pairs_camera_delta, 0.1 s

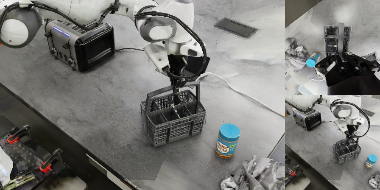R 119 -25 1165, 1 77 64, -36 -60 72, 17. Camera 978, 0 -74 -67

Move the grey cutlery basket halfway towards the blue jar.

position x=+5 y=+4 z=+7 rotation rx=+2.5 ry=-1.0 rz=-0.4 grip=-17
